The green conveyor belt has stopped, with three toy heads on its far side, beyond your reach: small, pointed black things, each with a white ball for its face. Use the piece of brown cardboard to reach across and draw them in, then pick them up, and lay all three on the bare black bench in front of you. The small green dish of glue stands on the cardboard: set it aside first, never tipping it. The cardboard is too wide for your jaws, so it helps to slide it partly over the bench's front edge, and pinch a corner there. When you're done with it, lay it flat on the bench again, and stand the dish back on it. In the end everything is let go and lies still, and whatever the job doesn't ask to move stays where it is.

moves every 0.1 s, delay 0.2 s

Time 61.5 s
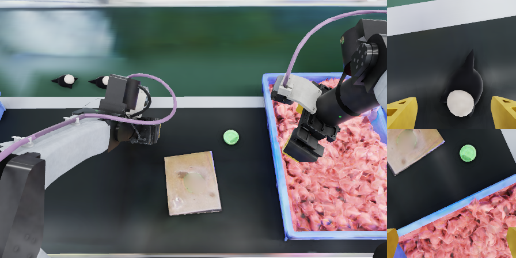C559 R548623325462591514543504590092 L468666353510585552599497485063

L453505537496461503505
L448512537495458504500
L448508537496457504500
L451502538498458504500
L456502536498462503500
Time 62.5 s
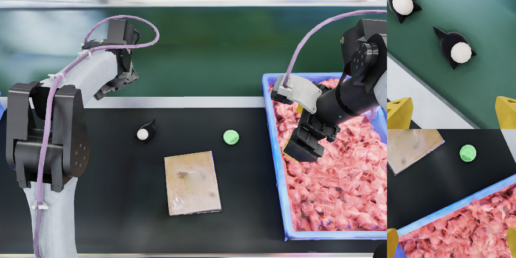C559 R548623325462591514543504590092 L440668391466583545578498563071

L488506510496494500500
L490498507498496500500
L491495500497498500500
L491497495496498501500
L490500493495498501500
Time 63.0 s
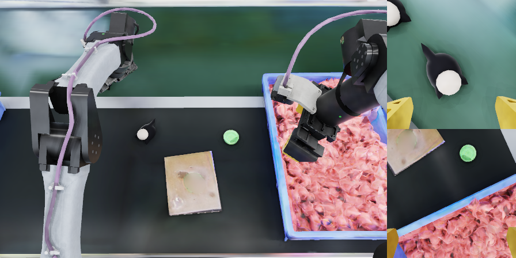C559 R548623325462591514543504590092 L437672400464583543572495569071

L490502492495499501500
L491502493495499501500
L491502493495499501500
L492501494496499501500
L495501495497500501500
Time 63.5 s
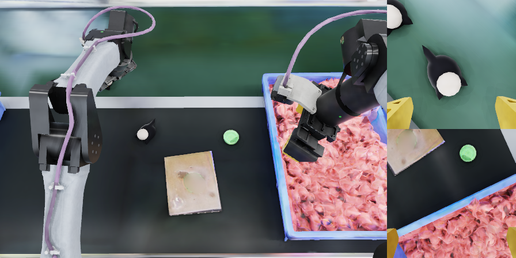C559 R548623325462591514543504590092 L436671400464583542571496570071

L498501497
hold
hold
hold
hold
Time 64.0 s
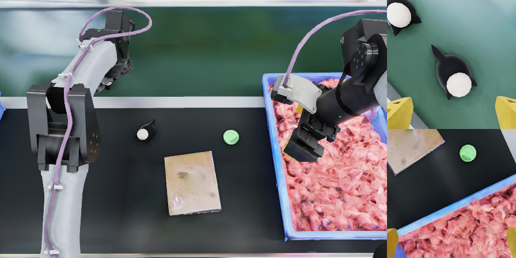C559 R548623325462591514543504590092 L434672398463584539571498571071

hold
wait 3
L496510505499500500500
L491521508498501500500
L487525511499500500500
L484524511500499500500
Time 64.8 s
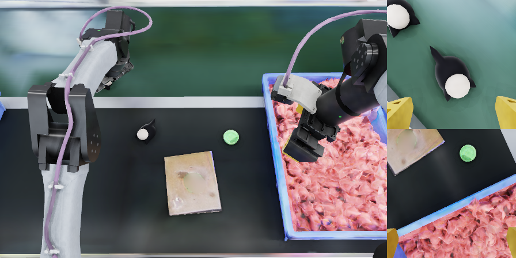C559 R548623325462591514543504590092 L434672400463584540571498570071

L487515511
L493507511504500499500
L497503510504500499500
L499505508503500498500
L498505506502500498495
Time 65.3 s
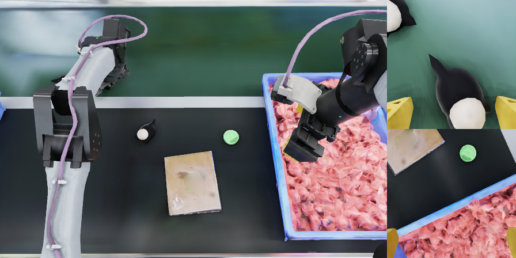C559 R548623325462591514543504590092 L430681401462585537571501571071

L499504505502500498495
L499501505503500498494
L499500505503500498494
L500500505503500498494
L500501504502500498494
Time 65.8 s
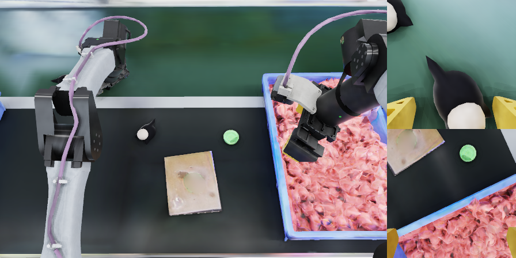C559 R548623325462591514543504590092 L429682402462584537571501571064

L500501503501500498494
L500502502501500499494
L501501501501501499494
L502502501500501499494
L502502499499501499494
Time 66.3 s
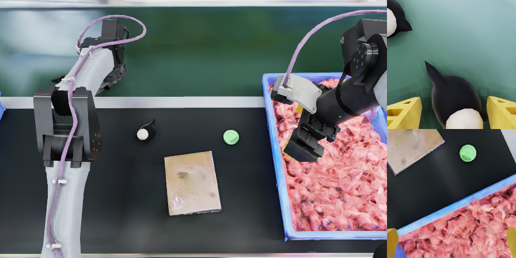C559 R548623325462591514543504590092 L429681403462584539570499571054

L501500499499500500494
L500500498499500500494
L500500498499500500494
L500500498499500500495
L500500498499500500495
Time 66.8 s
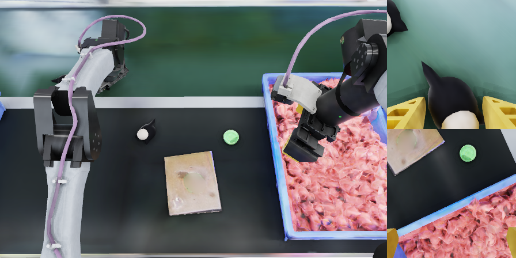C559 R548623325462591514543504590092 L429682404463584540571498571047

L500494499500500500507
L500488500501500500500
L500474502504500500500
L500461504507500500500
L501448506509500499500
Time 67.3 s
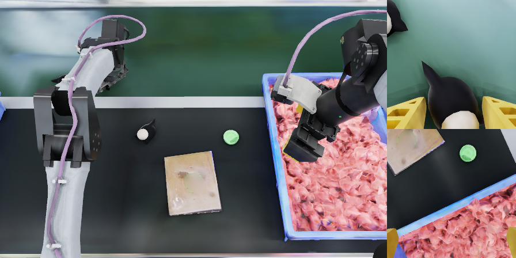C559 R548623325462591514543504590092 L429682404463584540571497571046

L501436507511500499500
L501435508512500499500
L500438508512500500500
L500449506510500500500
L500460504508500500500
L500467503506500500500
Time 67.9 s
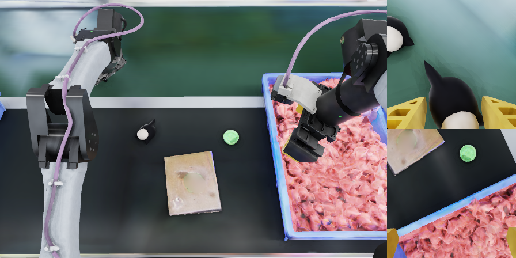C559 R548623325462591514543504590092 L429672405463581545571493570045

L500469503506500500500
L500469503506500500500
L500469503506500500500
L500470503506500500500
L500477502504500500500
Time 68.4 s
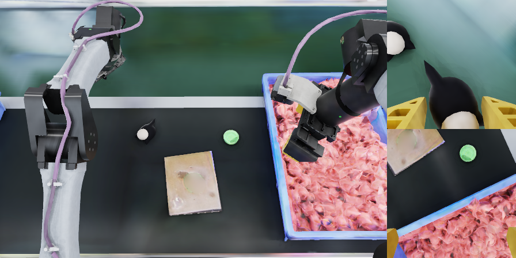C559 R548623325462591514543504590092 L429669406464581546571492570045

L500489501
hold
L500507499
L500507499
L500506499
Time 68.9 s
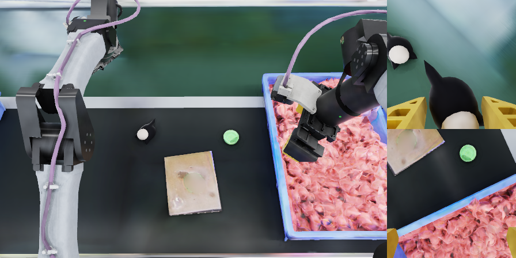C559 R548623325462591514543504590092 L430661407464578551571488569045

L500506500
L500506500
L500505500
L500505501
L500505501
L500505501
L500505501
L500506500
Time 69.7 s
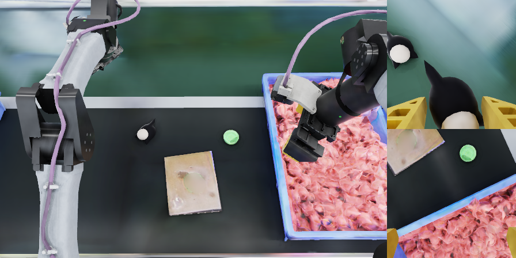C559 R548623325462591514543504590092 L430660407464578550571488570045

L500506500
L500505499
L500504500
L500502500
hold
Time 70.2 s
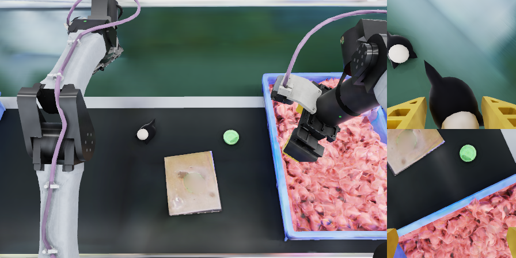C559 R548623325462591514543504590092 L430661407464579550571488570045

hold
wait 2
L501488502504501500500
L502478504508503500500
L504469502510506500500
L507453500514509500500
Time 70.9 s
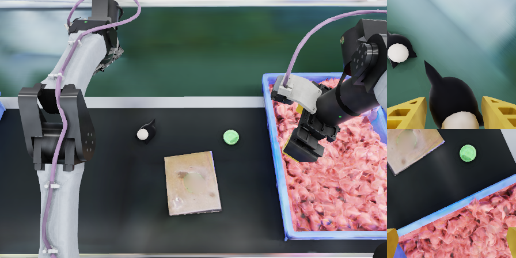C559 R548623325462591514543504590092 L430663407464579550571489569045

L510441496517513500500
L513439493518516500500
L515448485516519501500
L517459480514522501500
L519467472512525502500
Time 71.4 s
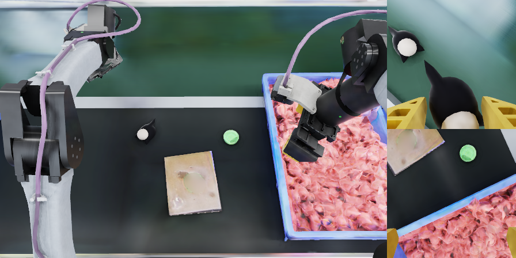C559 R548623325462591514543504590092 L431660400467577554579490561045

L521466468513527502500
L524464462514531503500
L526462458514533503500
L524480451509533502500
L523500446504532502500
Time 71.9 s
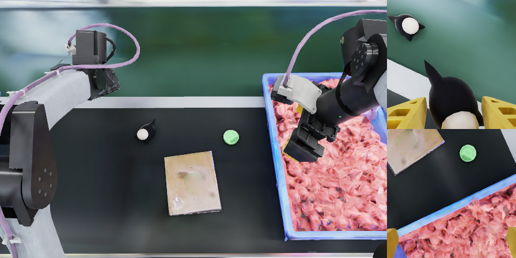C559 R548623325462591514543504590092 L437658381481576562593494536045

L518527451496526501500
L512545457491520500500
L508536476493512499500
L506526488496508498500
L506515498499505497500
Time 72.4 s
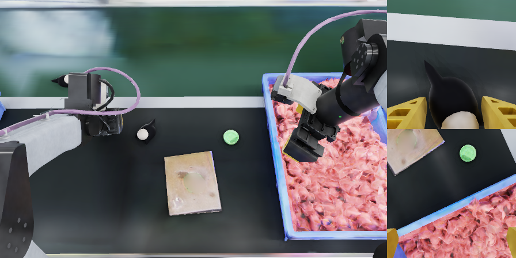C559 R548623325462591514543504590092 L444669358496583556600500507045

L505509499501503496500
L505503500502502496500
L505500500503502496500
L504500500503502496518
L504501500503502496518
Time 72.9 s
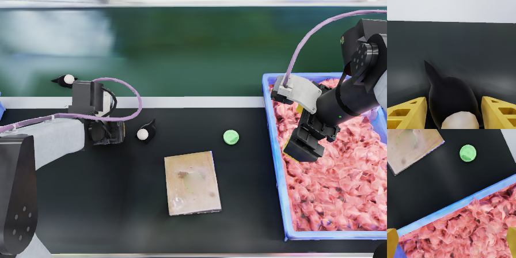C559 R548623325462591514543504590092 L444675355498586552600501504045

L504501500503502496511
L504501499502502497500
L504500499502502497500
L503498501
R499503504499507499495 L501486495501500499500
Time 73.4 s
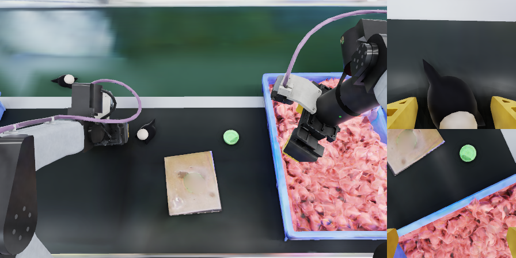C559 R548623325462591514543504590092 L445676355500585552600499503062

R498506509497513498495 L500474489499500500500
R494514514493523495494 L497461487499497500500
R490521518490530493494 L493450487499495501500
R485530521487536492494 L482458503499487502500
R484535523484542490494 L471469518499479503500
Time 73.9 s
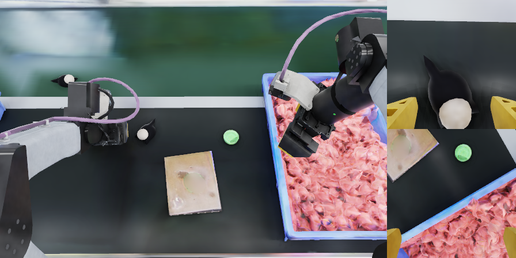C559 R546624327465592516553506585085 L446671353501585553600497502062

R483536523484545489494 L455489533499468504509
R483534524484546488494 L444509540497460505509
R483529529488547487494 L438518544496455505505
R482527531490547486494 L437514546498454506500
R480534532492545487494 L442505545501457506500
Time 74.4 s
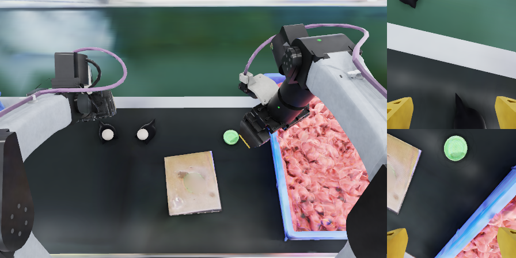C559 R536638333481598505585514552075 L433663367486583554596498528071

R478541533493542488494 L446502542501460506500
R482543528497532491495 L457510535499467504500
R485542525500523493500 L465519531497473503500
R493531515502514494500 L477522523496481502500
R498524510502508495500 L484521519496486501500
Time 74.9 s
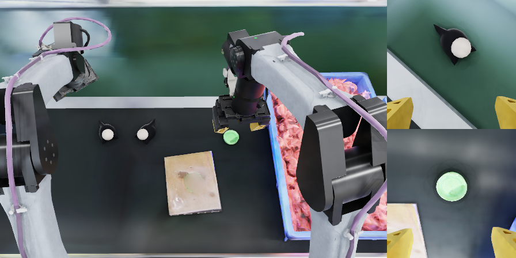C559 R526654344493600498599508508065 L412667391463580547576497565071

R501515506502505495500 L490509512497490501500
R503512502501503495500 L491499509499492502500
R503511499500501495500 L492496500498493503500
R503511498499500495500 L492498495497494503500
R503510498499500495500 L493503491496494503500
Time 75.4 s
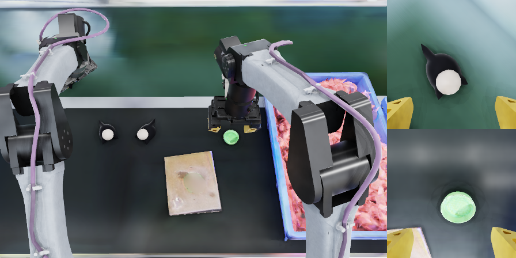C559 R524659347493600501600507498065 L408671402460580545569494572071

R503509499499500495500 L493506490495494503500
R503508498499500496500 L493505491496495503500
R503506498499500497500 L493505491496495503500
R503503499 L494504493497496503500
L495502495498497502500
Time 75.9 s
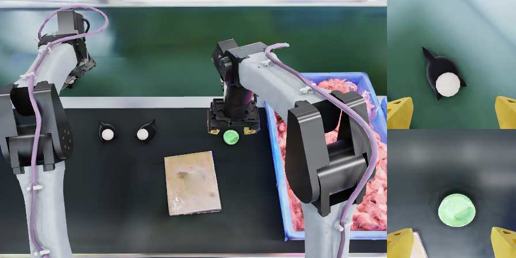C559 R524661347496600500600504499065 L407671402459580543568495573071

L497500498
hold
hold
hold
hold
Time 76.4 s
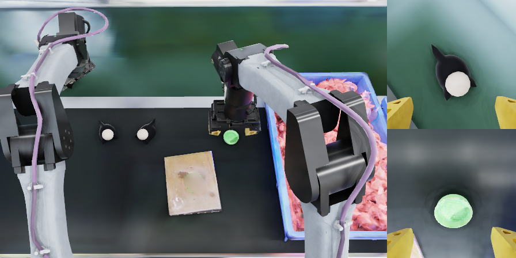C559 R525662347498600500600502498065 L406672400456580540565498576071

hold
R499508503 L496511502498500500500
R499517505501500501500 L491521504496501499500
R500521504 L486524509498501500500
R501520501 L484523511499501500500
R501513501500500501500 L489516509
R500509502 L495509510501503500500
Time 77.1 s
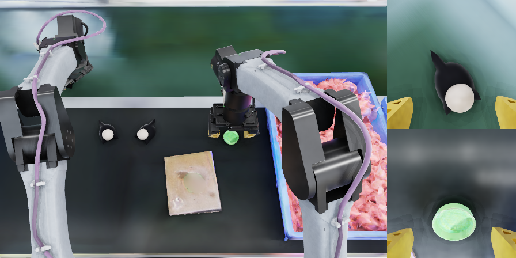C559 R525667347498600500600502498065 L402677402455580538564499577071

R500505502 L501505507501504500500
R500503500 L502504507501504500500
R500501500500500500495 L503504507501504499495
R500501499500500500495 L503503507501503499495
R501501499500500500494 L503503506501503499494
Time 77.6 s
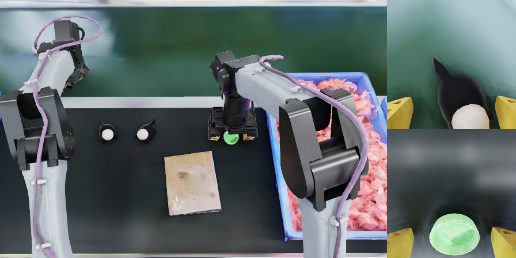C559 R525670347498600500600502498064 L398681403454580538563499578070

R501500500500500500494 L503501505501503499494
R501500500500500500494 L503501504501503499494
R501499500500500500494 L503501504501503499494
R500499500500500500494 L503501504501503499494
R500500500500500500494 L503501503501503499494
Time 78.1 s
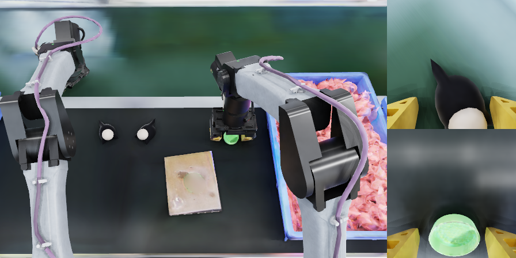C559 R525670347498600500600502498053 L398681404454580538563499578060

R500499500500500500494 L502501502501502500494
R500499500500500500494 L501501501500501500494
R500500500500500500494 L501500500500501500494
R500499500500500500494 L501499499499500500494
R500500500500500500494 L500499498499500500494
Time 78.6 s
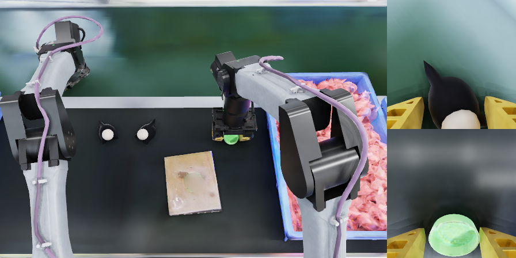C559 R525670347498600500600502498042 L399682405455580540565498576050

R500499500500500500494 L500499498499500500494
R500499500500500500495 L500500498499500500495
R500500500500500501495 L500500498499500500507
R501494498499500500507 L500493499501500500500
R501488495 L500487500
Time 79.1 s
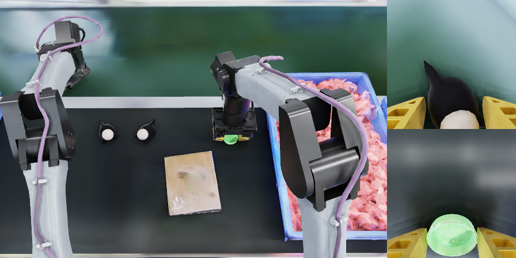C559 R525670347498600500600502498039 L399682405456580540565498576047

R500479496 L500473502504500501500
R501471496 L500458504507500501500
R500468499 L499445506509500501500
R499467502501500501500 L499433508512500501500
R499473500 L499433509512500501500
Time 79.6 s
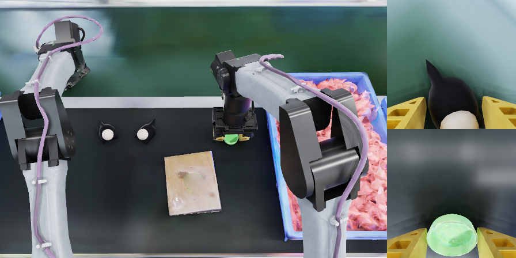C559 R525668347498600499600502498039 L399681405456580540565498576046

R500479497 L499438508511500501500
R500482496 L499453506509500501500
R500482498 L499464504507500501500
R500482499 L499468504506500501500
R499483500 L499467504506500501500
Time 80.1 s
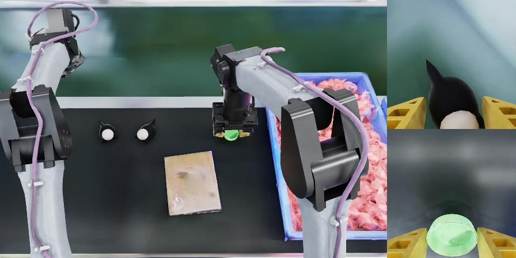C559 R525665347498600499600502498039 L399670407455577546565493575046

R499486500 L499468504506500501500
R499490500 L499467504506500501500
R499496500 L499469504506500501500
L499476503504499500500
R499502500 L500488502
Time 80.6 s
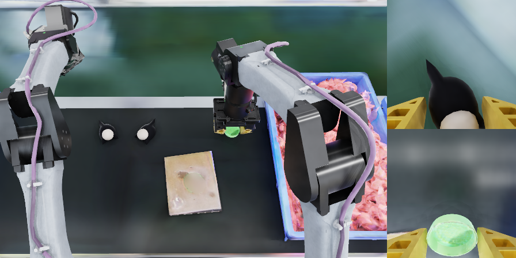C559 R525661347498600500600502498039 L399666407455575548565492575046

R499502500
R499502500 L500508498
R499502500 L500510498
R500502501 L500509499
R500502501 L500508499
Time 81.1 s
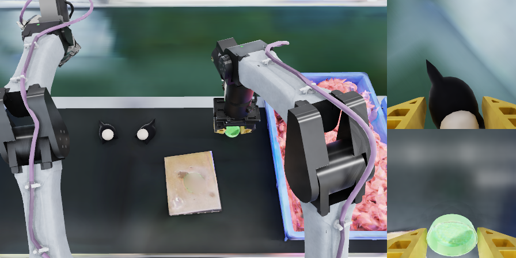C559 R525660347498600500600502498039 L399659408454573550565490575046

R500502501 L500508500
R500502501 L500507500
R500502501 L500507500
R500502501 L500507500
R500502501 L500507500
R493499495502501500500 L501495502503502501500
R487495491503502501500 L502483503507503502500
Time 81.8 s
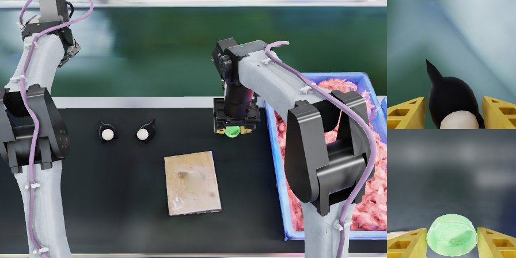C559 R525660347498600500600502498039 L399659408454574550565489575046

R474494476503503501500 L504473501509506503500
R462491463504503502500 L506451501514508504500
R450493450503503502500 L509437497517512505500
R445496444502503501500 L511437492517515505500
R449503450502503501500 L514449484514518506500
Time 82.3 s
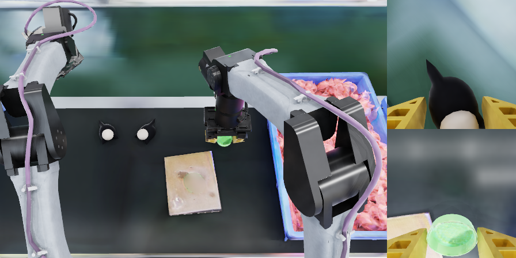C559 R517659338498600499600502498039 L400664404456575549567491574046

R455508457502503502500 L516461479512520506500
R471518472502504502500 L518470471510522506500
R482525483502504502500 L520470467510524507500
R493524494502504502500 L523466462511526508500
R497521498502503502500 L525463458512528508500
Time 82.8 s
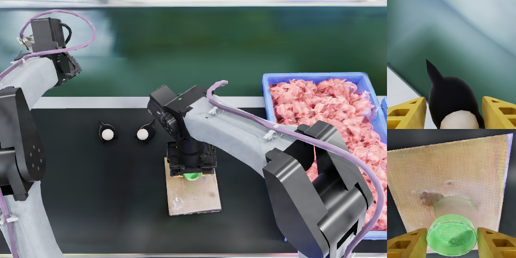C559 R499661318499600499600501502039 L407657391464572560580490560046

R498517500502502501500 L525481451507528507500
R499516499 L525502447502528506500
R500513498 L520530451495522503500
R500512497 L516550457489517501500
R501511497 L511541476492512500500
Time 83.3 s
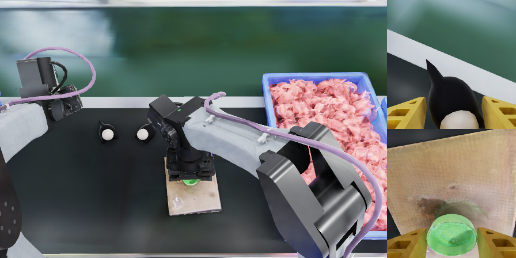C559 R498666317498600501600502499039 L416659366479573565593495536046

R500510497 L508528490495509500500
R501510497 L505517499499507500500
R501510496 L505511501500506500500
R501509497 L504506501501505500500
R500506498 L504504501502504500500
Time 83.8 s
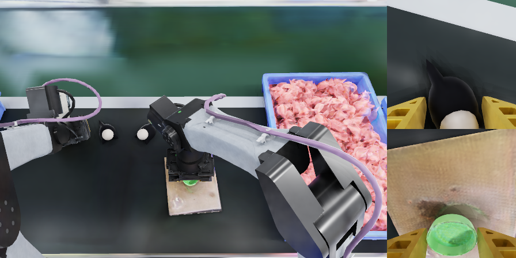C559 R498667317497600501600503499039 L419674356485581556596498528046

R500504500500501500523 L503502501502504500517
R501503500499501499523 L503502501502504500517
R501503500499500499514 L504503500502504500511
R501502500 L504502500502504500500
L503502500501503500500
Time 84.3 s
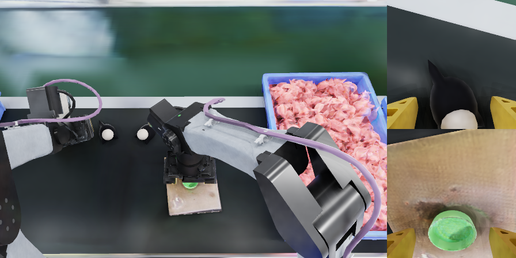C559 R498668316497600501600503498061 L419674356486581557596498528062

L502501501
R503488497499500499500 L502491497
R506478494497500498500 L503482491499501500500
R509457492498499498500 L504466484
R511438493 L505449477
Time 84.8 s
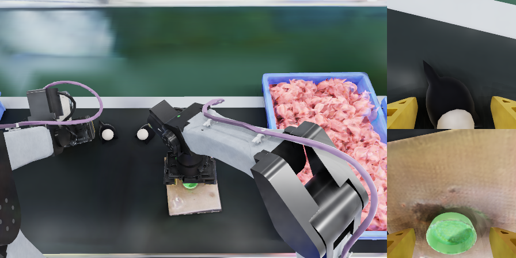C559 R499669316498600500600502498062 L420675356487581558597497525062

R523425494501498501500 L505437471
R536418496503498502500 L505435465
R549432493 L503446463
R556449492 L501455464497500499500
R546468490497498498500 L500470470497500499500
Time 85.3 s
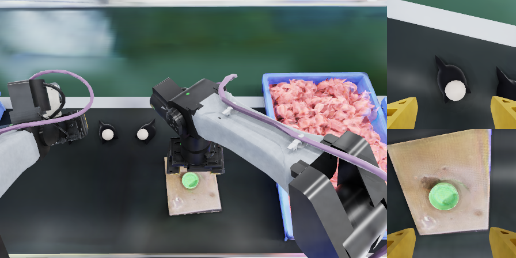C559 R503650317497600502600503498062 L422656349487579560597497524062

R535479490497498498500 L500479476497500499500
R521486490497498498500 L501486485
R513488491 L501488490
R510488491 L501488494
R508488493 L501486496
